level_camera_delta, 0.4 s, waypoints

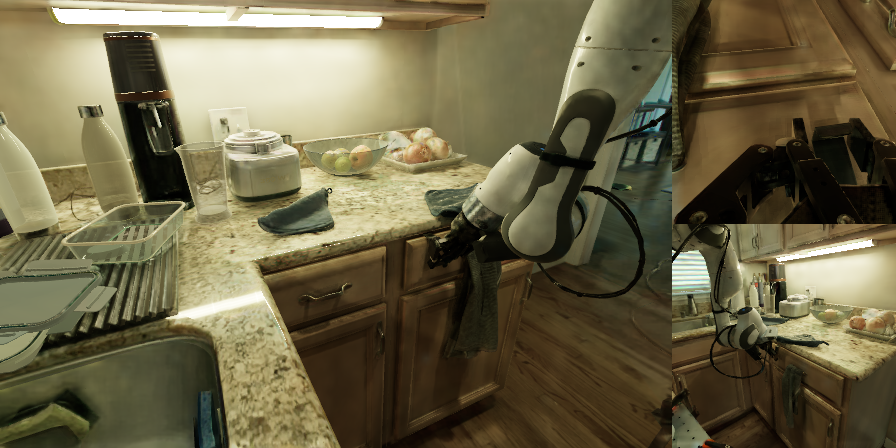R 235 420 706, -33 86 39, -90 -17 -40, 35. Camera 312, -1 40 92, 100 4 0

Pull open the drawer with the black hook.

R503500493500500500465
